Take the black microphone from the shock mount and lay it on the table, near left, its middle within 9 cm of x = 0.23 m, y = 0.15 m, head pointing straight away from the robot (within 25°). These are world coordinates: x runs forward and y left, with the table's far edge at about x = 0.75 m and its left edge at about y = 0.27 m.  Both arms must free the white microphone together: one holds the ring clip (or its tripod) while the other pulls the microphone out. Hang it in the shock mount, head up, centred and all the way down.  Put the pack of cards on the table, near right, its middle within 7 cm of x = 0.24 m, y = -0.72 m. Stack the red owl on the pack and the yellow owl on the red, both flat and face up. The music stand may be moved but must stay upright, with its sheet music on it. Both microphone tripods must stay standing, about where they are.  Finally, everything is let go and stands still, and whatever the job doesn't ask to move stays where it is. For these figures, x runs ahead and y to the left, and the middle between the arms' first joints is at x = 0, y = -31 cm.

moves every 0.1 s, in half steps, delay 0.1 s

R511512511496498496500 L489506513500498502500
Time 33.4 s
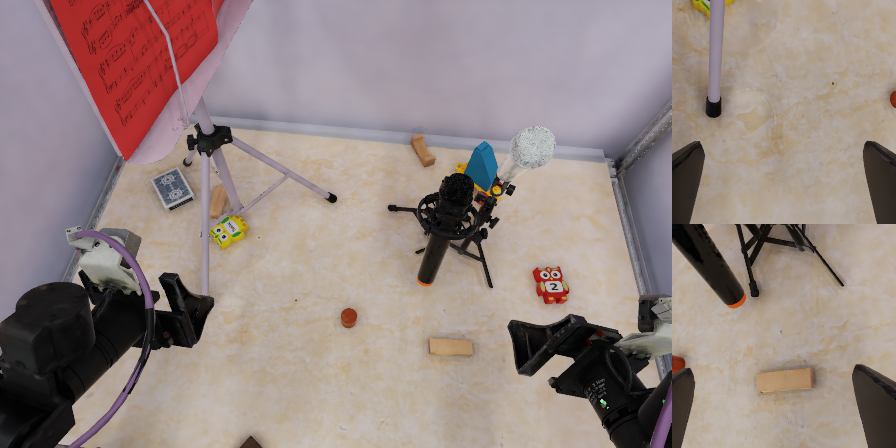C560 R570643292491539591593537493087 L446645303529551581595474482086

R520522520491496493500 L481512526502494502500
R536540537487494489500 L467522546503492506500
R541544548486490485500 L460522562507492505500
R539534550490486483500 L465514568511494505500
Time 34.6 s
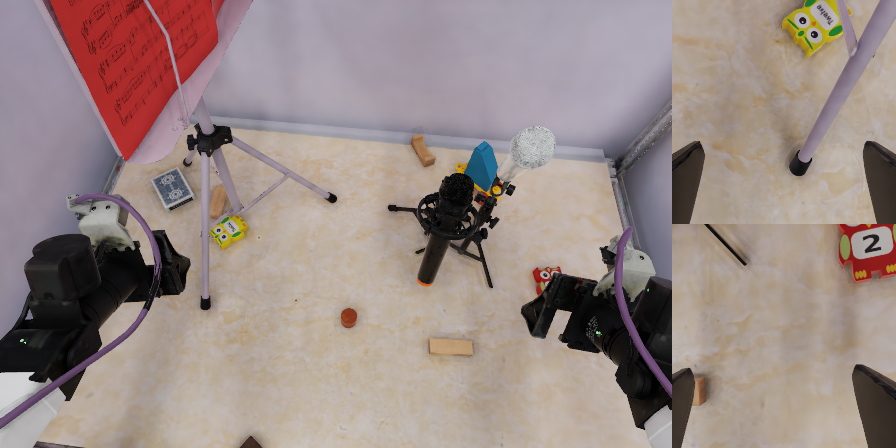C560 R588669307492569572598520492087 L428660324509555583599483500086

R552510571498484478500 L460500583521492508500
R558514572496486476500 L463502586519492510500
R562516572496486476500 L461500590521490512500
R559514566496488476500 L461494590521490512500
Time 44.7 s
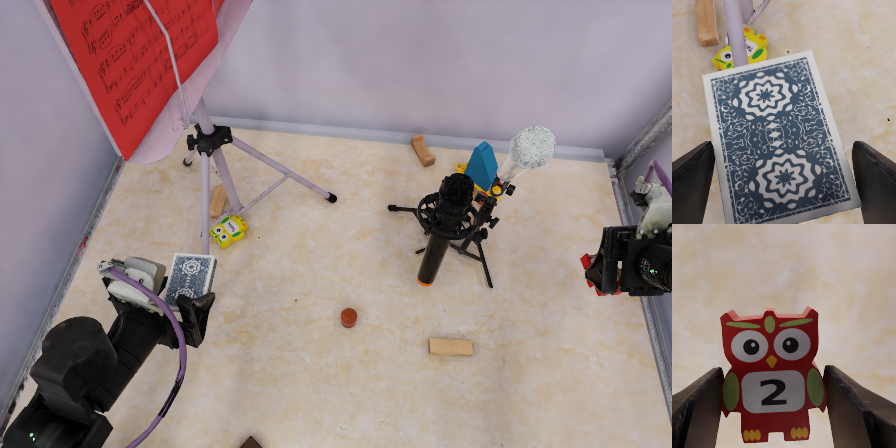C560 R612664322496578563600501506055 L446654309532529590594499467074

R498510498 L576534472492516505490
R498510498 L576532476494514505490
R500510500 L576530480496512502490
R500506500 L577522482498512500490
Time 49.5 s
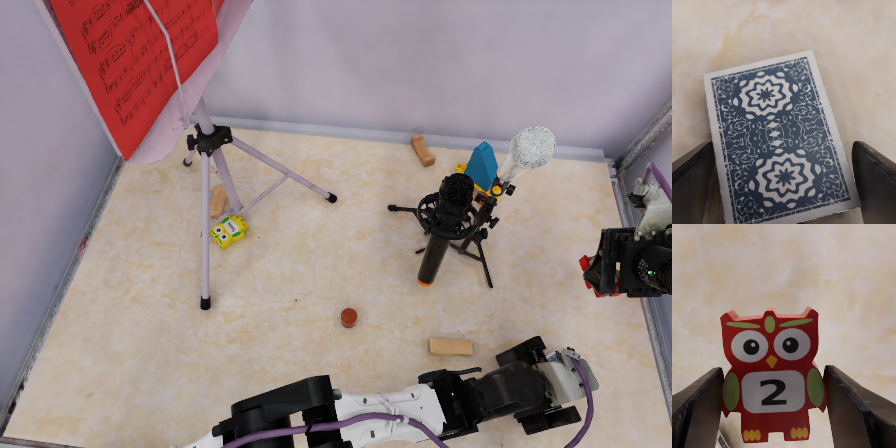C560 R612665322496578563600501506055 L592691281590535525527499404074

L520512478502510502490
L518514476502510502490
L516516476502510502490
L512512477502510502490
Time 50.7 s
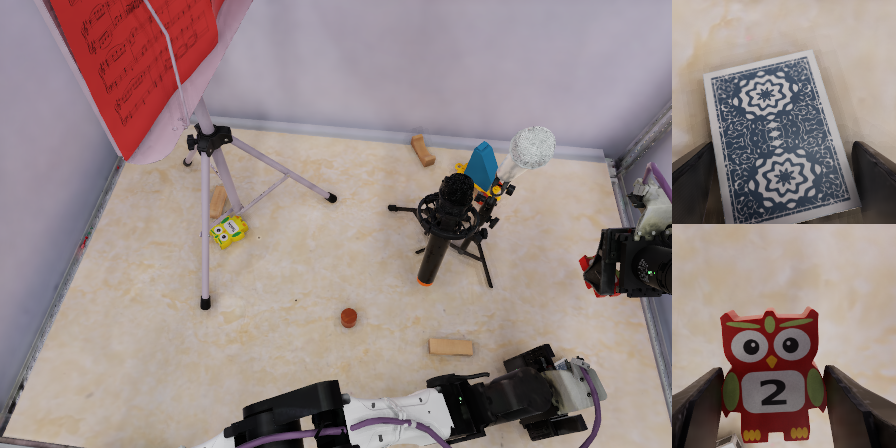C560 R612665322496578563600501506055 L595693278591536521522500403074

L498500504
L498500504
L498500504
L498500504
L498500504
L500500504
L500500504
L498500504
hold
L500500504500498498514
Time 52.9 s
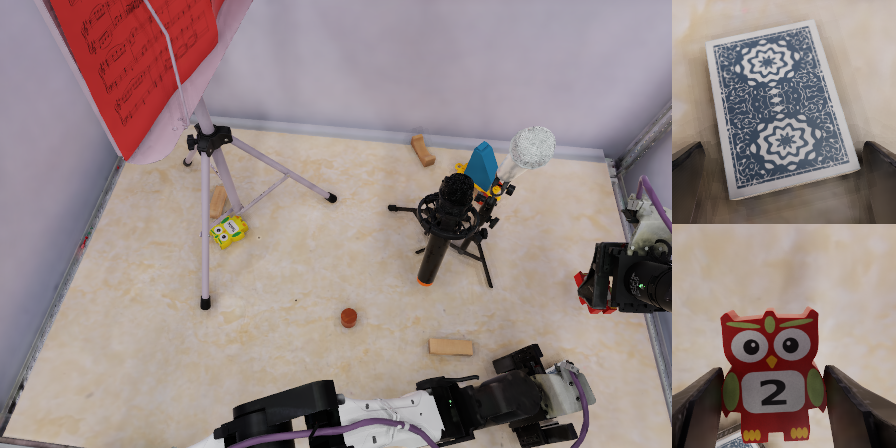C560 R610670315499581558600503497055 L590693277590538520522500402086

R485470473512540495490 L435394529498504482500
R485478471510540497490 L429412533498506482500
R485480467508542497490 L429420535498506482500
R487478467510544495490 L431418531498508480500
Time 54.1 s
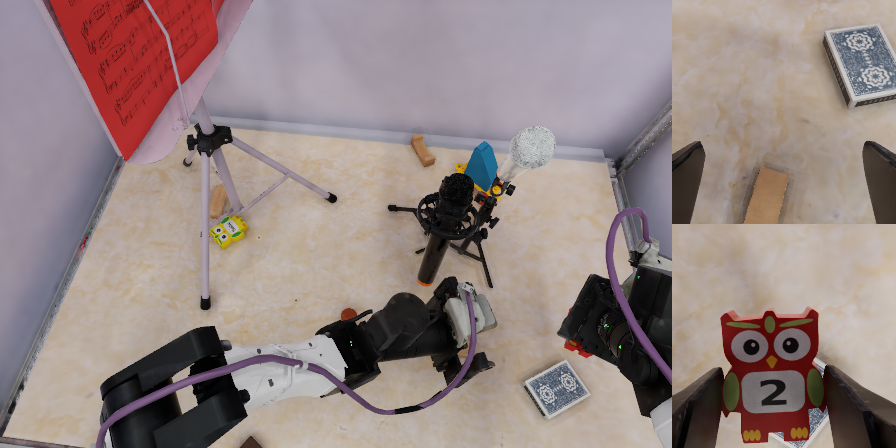C560 R599667297530579554587501451055 L559670296596522518520492402086

R488506443502548496490 L425428518496512478500
R488510443502548496490 L427432514496514480500
R488520441502548496490 L429430513496514480500
R490526439502550496490 L429428515496514480500
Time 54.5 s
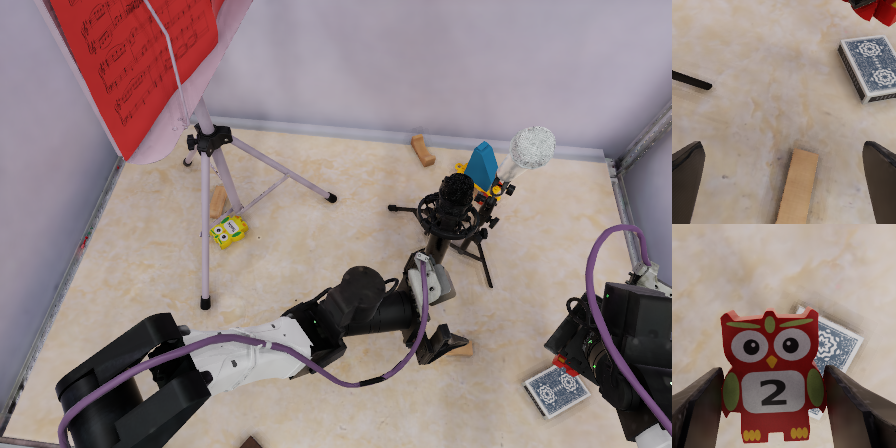C560 R594669290538579548578501437055 L548663304598514517518488402086

R494530440501550494490 L431434513494514483500
R494538440501550494490 L429436515494516483496
R494544442503548492490 L429436515494516483500
R496546446503546492490 L433440513494516483500
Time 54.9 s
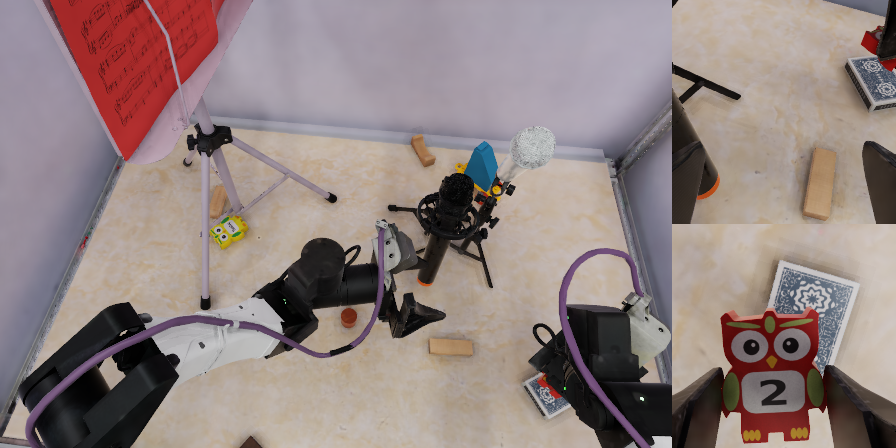C560 R590676282545580539565499424055 L538655311599506515515485402084

R501536456505540491490 L435440517494516483500
R506526465505536491490 L438438518494516481500
R509518473505530489490 L444438520494516483500
R512510481503522490490 L461434530494518479500
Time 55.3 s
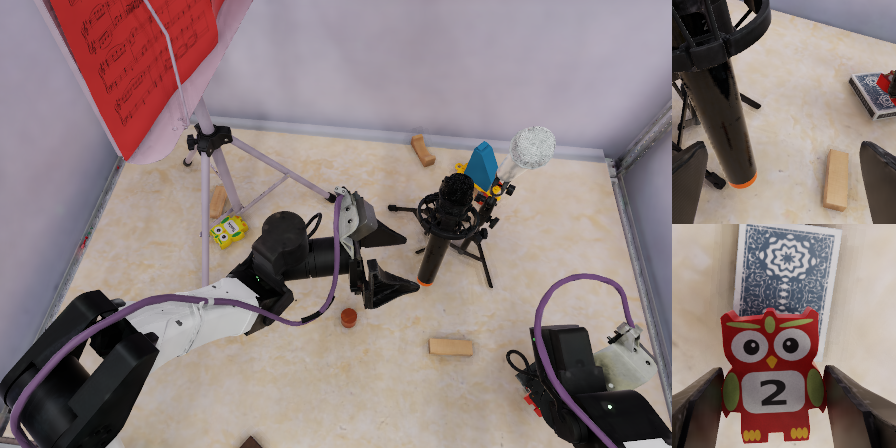C560 R588683276550580532553500415055 L529649319599498513512482402082

R515504486501516490490 L480432540494520477500
R517496490501512488490 L491436549494520477500
R517496490501508488490 L509462547490518481494
R515496490499506488490 L518478538487518487494
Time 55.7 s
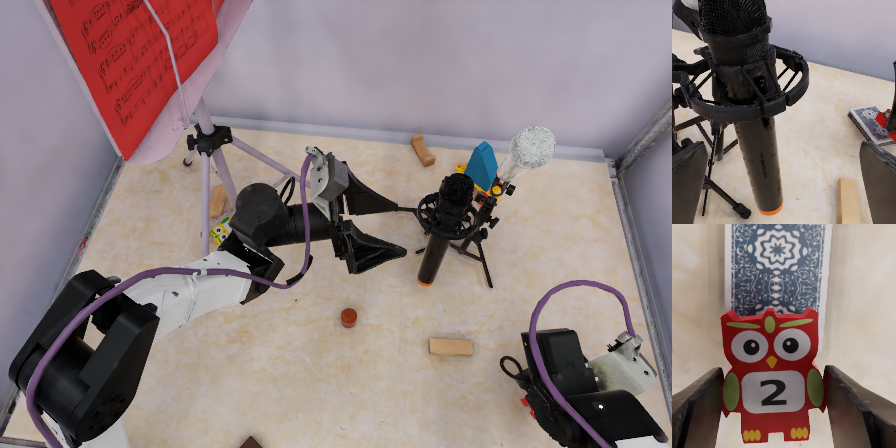C560 R588684275552580530548501412055 L524639329599485508505481402082

R515496490499506488490 L527482531487516489495
R513494493499504490490 L525484526489514491500
R509496493499504492490 L518488522489510493500
R506498495 L509494513489508495500
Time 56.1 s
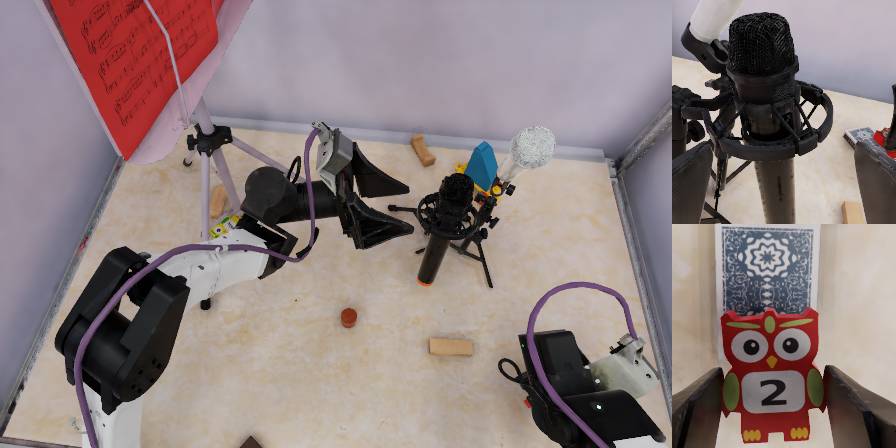C560 R589684275556578529546499411055 L528636335598478502497479402077

L509498511490506497500
L509500511492504499500
L512498515492504499500
L510500515492504499500
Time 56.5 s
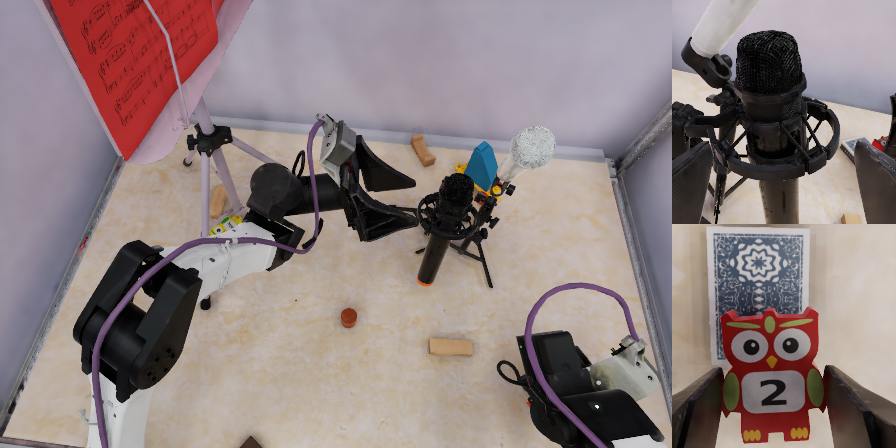C560 R590683274558577528545498411055 L530634337597475500494478403077

L510504517492504499500
L510506515490504499500
L507506511490504501500
L505506506490502503500
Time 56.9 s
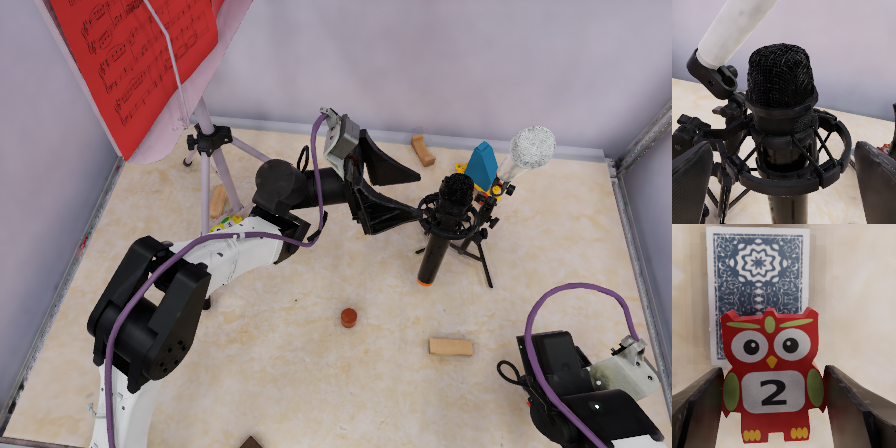C560 R590683274558577528545498411055 L532634339596473498492478403077

L502504504492502503500
L502504502494502503500
L500504504494500503500
L500508504492500503500
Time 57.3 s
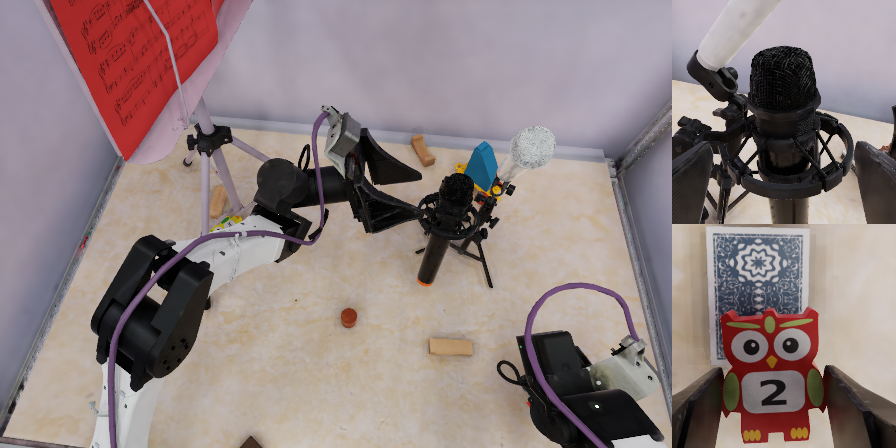C560 R590683274558577528545498411055 L532633340596472498491477403077

L500510504492500505500
L500510502492500505500
L502508502494500505500
L500506502
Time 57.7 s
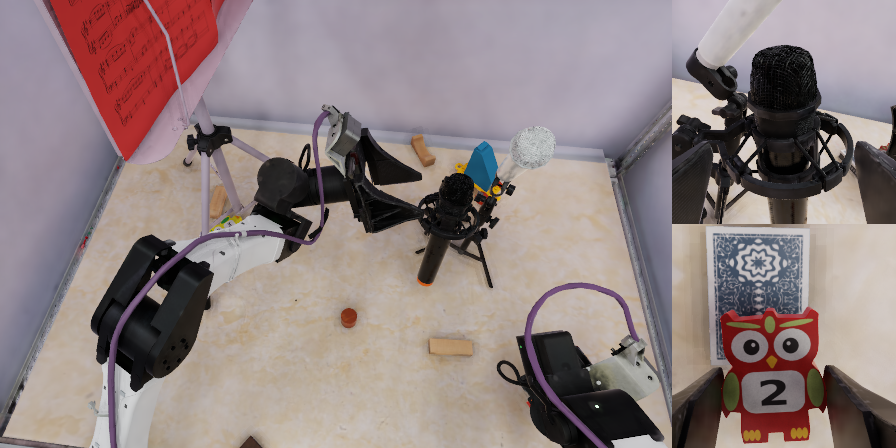C560 R590683274558577528545498411055 L532634340596473498491475403077

hold
hold
hold
L500496498
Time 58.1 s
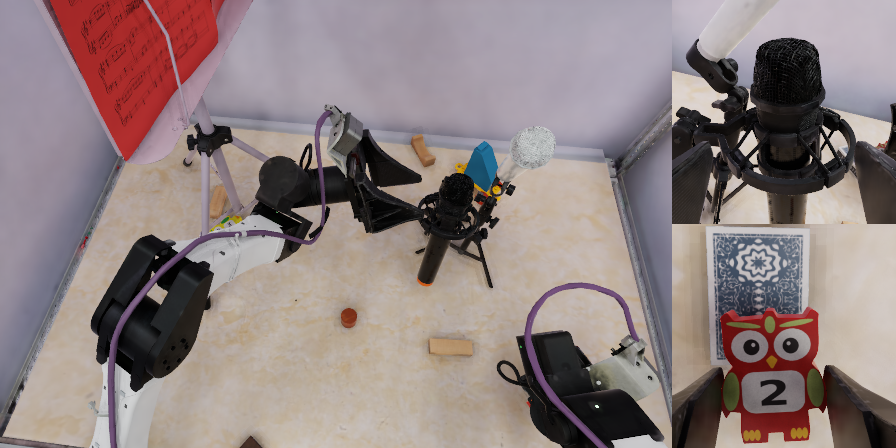C560 R590683274558577528545498411055 L532635340597475499492473404077

L500496498
L500496498
R511502513 L512490497502500498500
R525506524 L524484496500500496500
R538512536 L542478496
R543514544 L556474494497498494500
R530510539502494502490 L554486494495498494500
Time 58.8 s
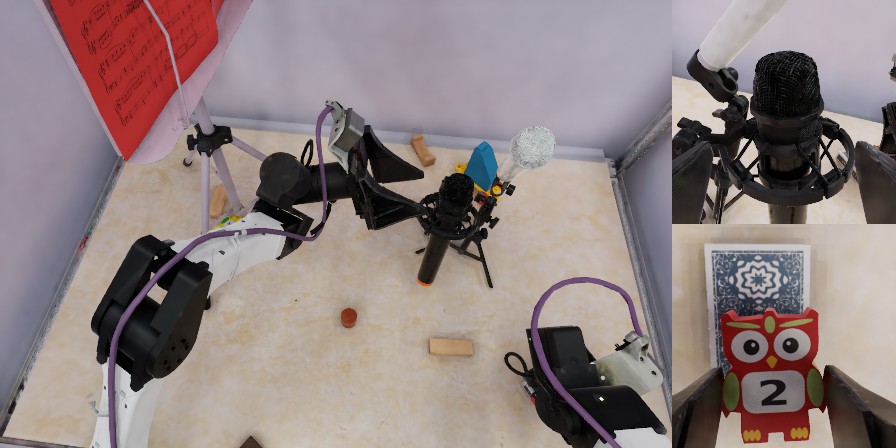C560 R593685276558578526544497410055 L534632340596473498491474404077

R517510532504492502490 L556502496494496497500
R510510523504492502490 L549512503494494499500
R508512517504494500490 L543512508496494500500
R507518509 L541510504498494500500
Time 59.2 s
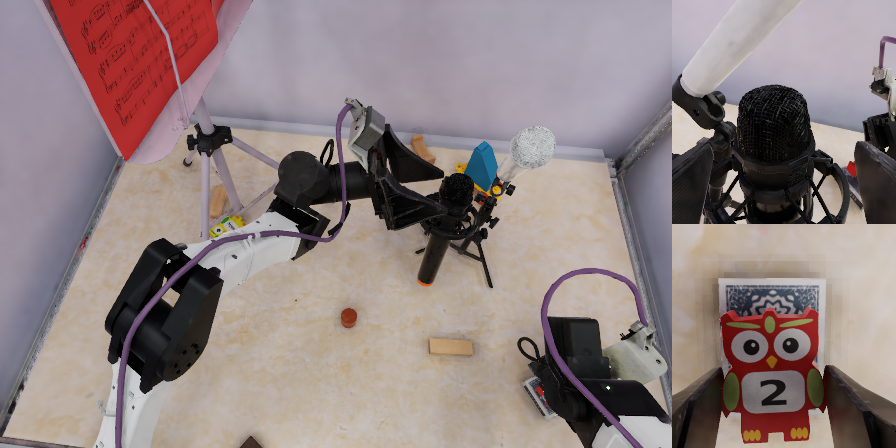C560 R596687280557578527545498411055 L541630339596472498490473404077

R507520505 L536508500
R507518505 L534510500
R506516503 L532512501
R506510503 L530514501
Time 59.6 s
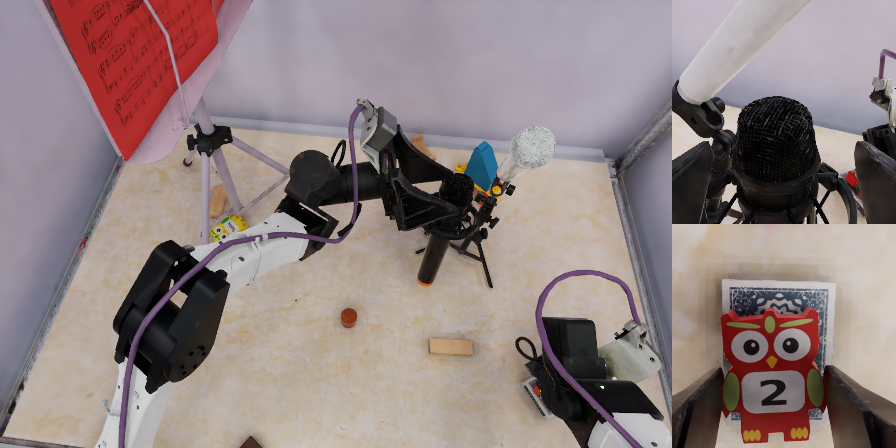C560 R596689281556578528547498412055 L544630339596473498491473404077

R506506501 L530518499
R506504501 L526516497
R504504502 L522512498
R504504500 L518508498
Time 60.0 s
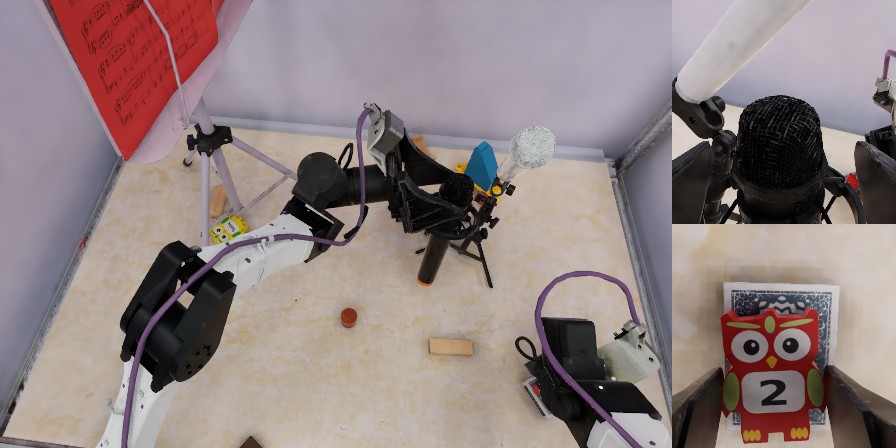C560 R596690281556578528547498412055 L546632339596473499491472404077

R504504500 L516504500
R504504500 L514504501
L514504501
L512506499
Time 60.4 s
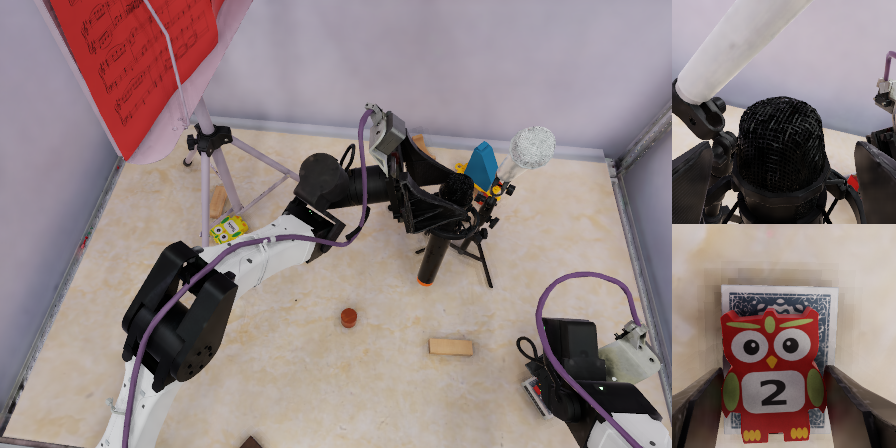C560 R597690281557578528547498412055 L547632339596473499492473404077

L508504499
hold
hold
L498496500
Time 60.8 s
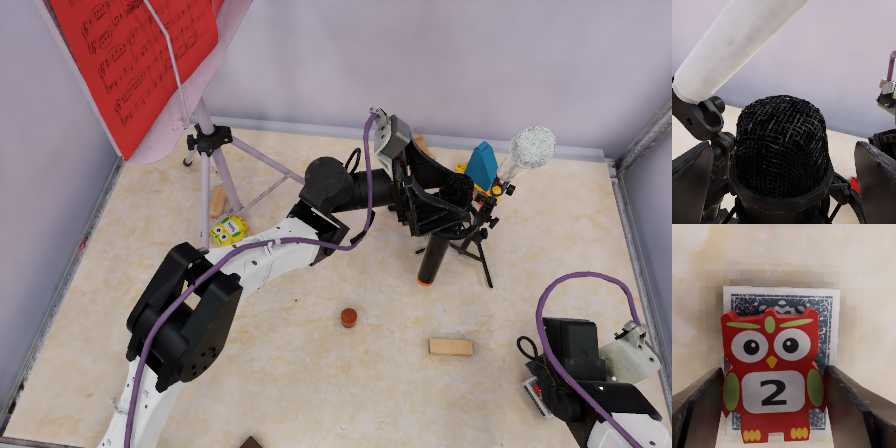C560 R597690281556577529547499412055 L549633338596473500492472404077

hold
hold
hold
R500500498500500500524 L500498500500500500460
R500500498500500500524 L498498500500500500460
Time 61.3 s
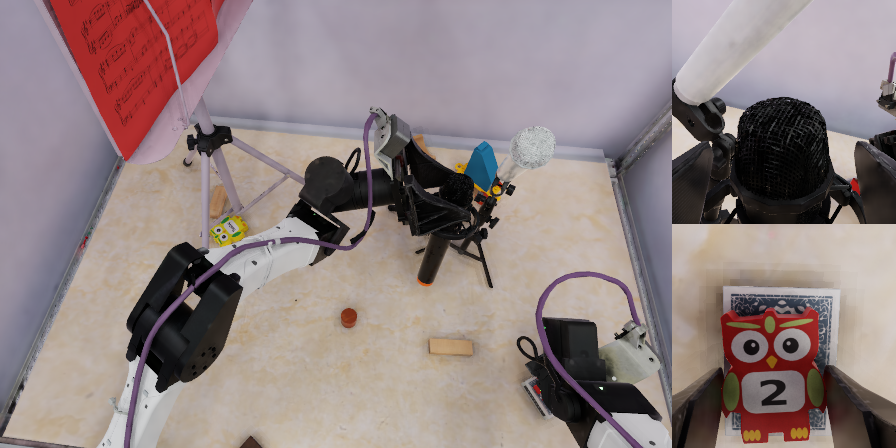C560 R597690281556577529547498412055 L549633339596472500493473404072

R500500498500500500522 L498498500500500500468
L500498498500502500484
L500498498500502500484
L500498498500502500484
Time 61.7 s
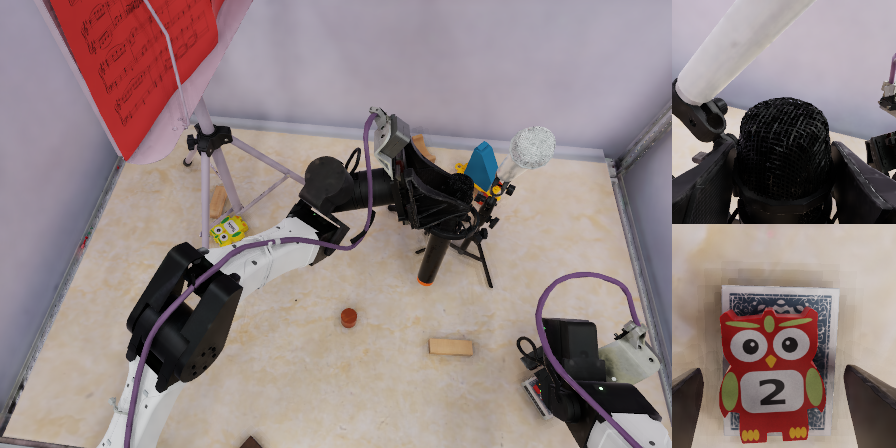C560 R597690281556578528547498412077 L549633339596472501493472404050

hold
R496482496 L500480502
R489464495 L501464508500500500490
R480430504500496500509 L499438514500498498490
R476396519502494500509 L498424518500496498490
R479394552504486500506 L496422521500494498490
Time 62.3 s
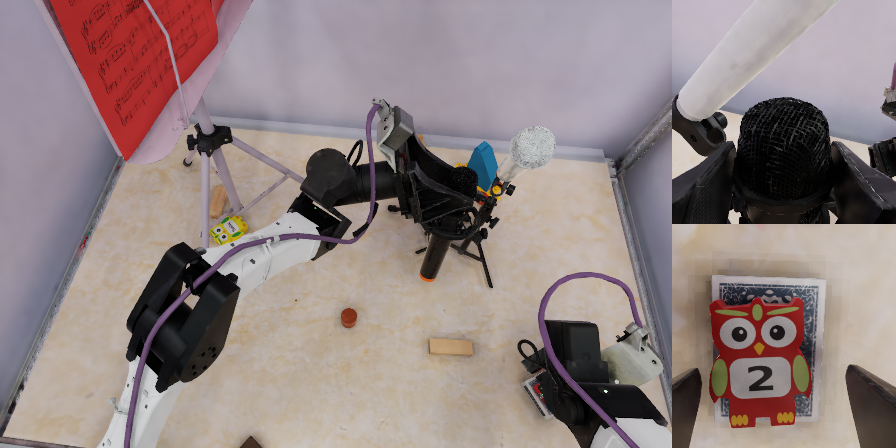C560 R596687280556578528548497412082 L549629340596472500492473404050

R489412566502482500500 L492420523500492498490
R494442563498478498500 L490424523500490496490
R495456569492474499500 L486424524500490496490
R496454579496470500500 L485420526499488494490
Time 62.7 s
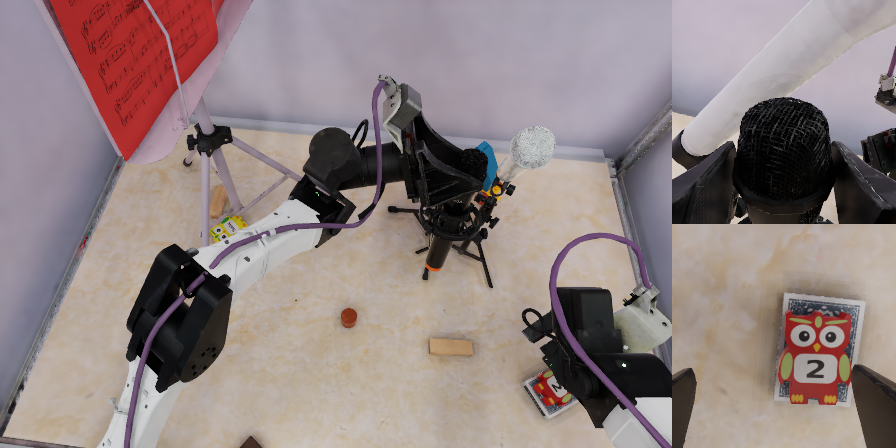C560 R594674290554577535555499416085 L551621341596472500492472404050

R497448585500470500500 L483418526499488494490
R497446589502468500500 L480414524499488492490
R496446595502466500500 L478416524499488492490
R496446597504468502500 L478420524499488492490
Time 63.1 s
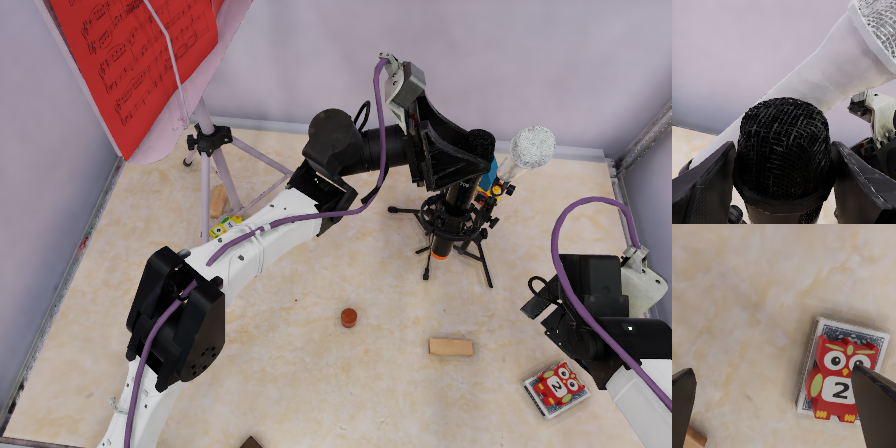C560 R593670300549578538565497424085 L551612343596470502494474404045

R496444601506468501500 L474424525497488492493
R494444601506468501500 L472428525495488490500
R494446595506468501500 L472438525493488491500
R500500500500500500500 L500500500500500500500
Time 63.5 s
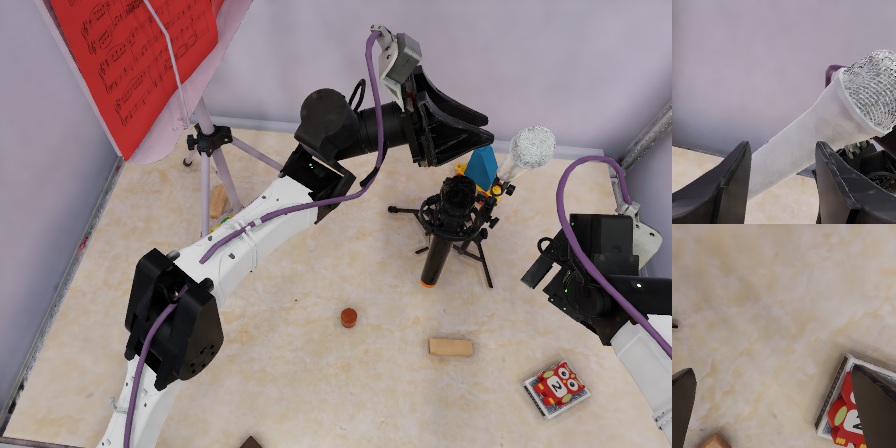C560 R594664313542579544575497434085 L549602346594466505496476403034

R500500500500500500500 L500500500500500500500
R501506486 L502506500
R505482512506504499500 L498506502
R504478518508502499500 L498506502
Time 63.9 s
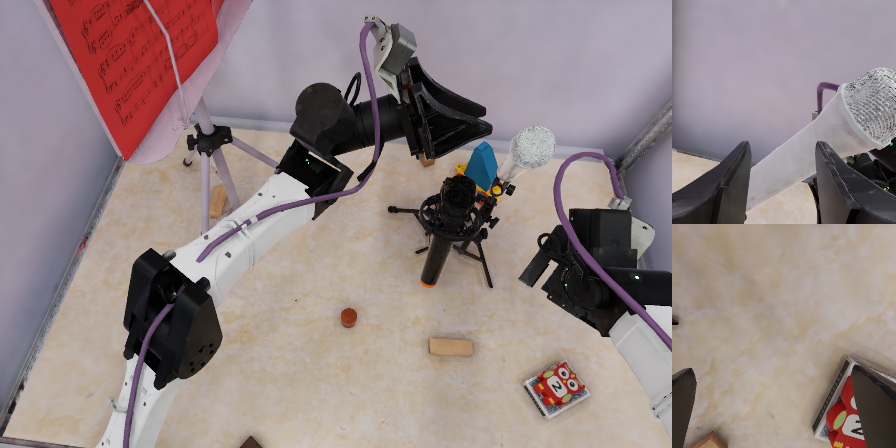C560 R593666312541581543577495436085 L548600347594465506497476403034

R502478518508502499500 L498506502
R502456540514498499500 L492518501498502502504
R500436562518492498500 L484528500
R501430570520490498500 L480534500
R498444562512486499500 L466552498498504504512
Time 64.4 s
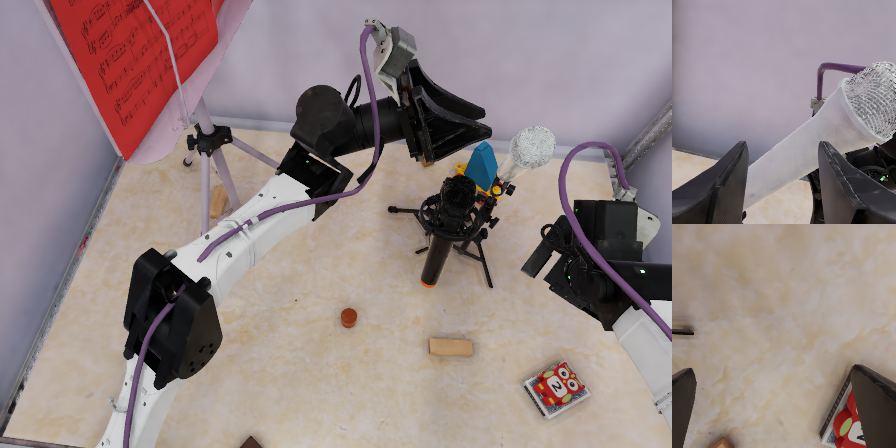C560 R594661317541578547577498436085 L548603346594466506497475403037

R497464553506484499500 L451550489500506502512
R497474545502484500500 L444538486504506500509
R497484530500488500500 L439528476506506497512
R496488519500492502500 L440514464512508495511
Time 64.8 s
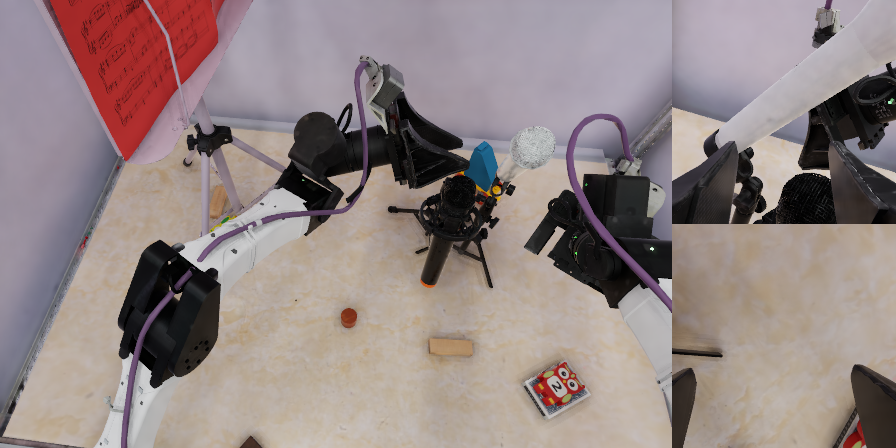C560 R594656324539576552581500441085 L544620348596472506497469405050

R497490510 L446506459512508495509
R497490508 L452506459514510495512
R497490508 L458504462512508495511
R497490508 L460504466510508495508
